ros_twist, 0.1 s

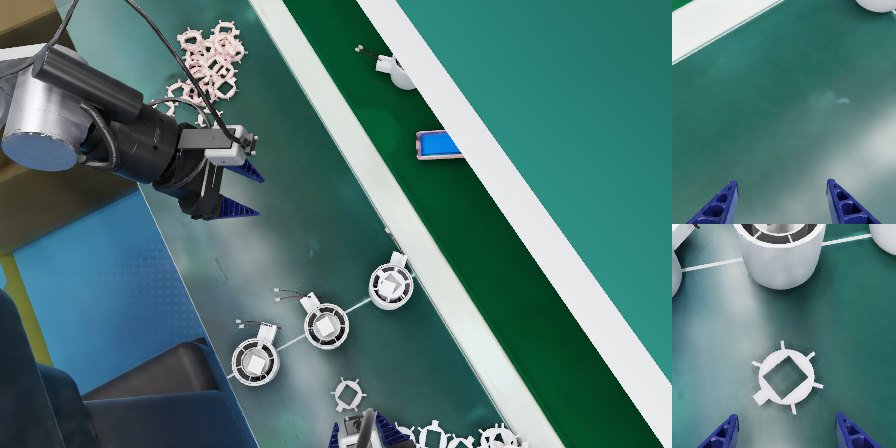R 263 -113 45, 14 67 -72, 98 -20 0, 52. L 286 224 85, 56 -39 -73, -57 -82 1, 49. Camera 265 -53 745, 15 27 -95, 88 -48 0

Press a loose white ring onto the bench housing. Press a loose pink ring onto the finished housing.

right_twist: {linear: {x: 0.005, y: 0.007, z: 0.001}, angular: {x: 0.00, y: 0.00, z: 0.00}}
right_gripper: {position: 0.051}
left_twist: {linear: {x: -0.086, y: 0.110, z: -0.013}, angular: {x: 0.04, y: -0.01, z: 0.56}}
left_gripper: {position: 0.050}
